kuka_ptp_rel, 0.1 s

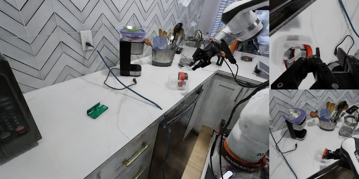R joints -12 -28 -47 -138 23 112 -26, 311 -283 173, 46 44 -77, 46 62 63, 40. Camera 150 513 458, 49 -69 -53, -80 -60 5

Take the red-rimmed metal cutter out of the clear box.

PTP_REL {A1 1.16, A2 1.81, A3 -3.31, A4 0.71, A5 2.97, A6 -0.67, A7 -1.34}
GRIP(30.8)
